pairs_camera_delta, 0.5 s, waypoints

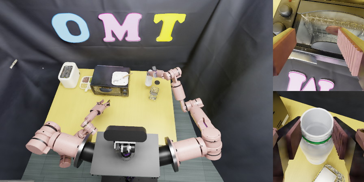R 120 -163 1239, -24 -21 95, 95 -25 18, 33. L -257 86 1213, 23 -37 90, -97 -2 24, 50. Camera 1276, 2 -52 -85

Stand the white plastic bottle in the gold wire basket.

R: position x=+48 y=+54 z=-44 rotation rx=-0.2 ry=+0.4 rz=-0.1 grip=-9 | L: position x=+0 y=+0 z=+0 grip=+2
